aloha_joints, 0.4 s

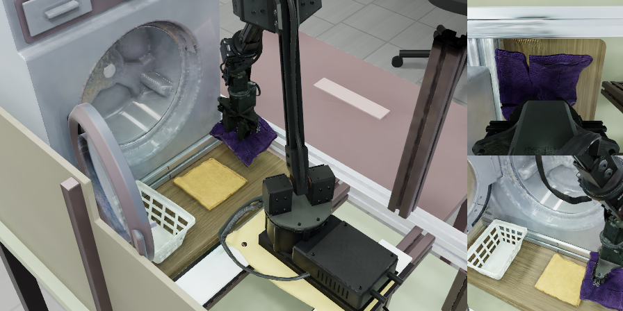R joints -28 18 33 2 39 59, 248 -132 90, -2 -1 -100, -100 -3 2, 24. Camera -330 465 805, 51 -52 -68, -71 -70 0
[-0.489, 0.316, 0.570, 0.033, 0.680, 1.024, 0.43]

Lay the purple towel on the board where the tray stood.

[-0.512, 0.429, 0.557, 0.059, 0.584, 0.997, 0.00]
